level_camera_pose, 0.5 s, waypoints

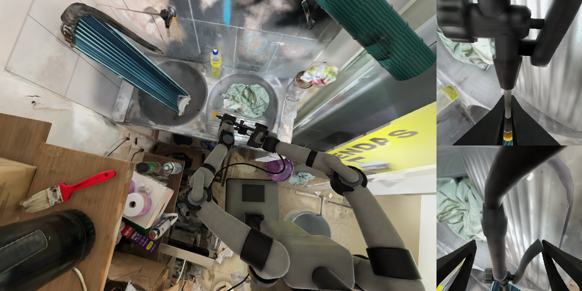R 176 946 208, -9 89 45, -35 39 -85, 80. L 25 942 282, -1 84 54, -36 50 -79, 7. Camera 985, -2 99 14, 100 2 0
R544736302491589545465539415080 L506735320499584554464550421007

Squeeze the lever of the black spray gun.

R543737301490589544465539415059 L506736320499584554465550421000
